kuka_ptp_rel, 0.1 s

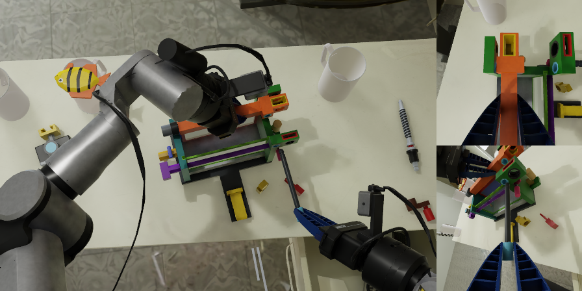R joints -12 -79 60 -126 69 9 78, 294 -125 132, 55 67 -50, 19 -69 -70, 16. L joints -65 31 -48 -64 75 65 127, 496 -2 133, 15 -48 -87, -96 -30 0, 22. Camera 138 31 1125, 28 1 -96, 2 -100 0

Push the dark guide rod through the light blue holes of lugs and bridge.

R: PTP_REL {A1 -0.11, A2 0.01, A3 0.09, A4 -0.02, A5 0.04, A6 -0.01, A7 0.02}
R: GRIP(0.2)
L: GRIP(6.9)
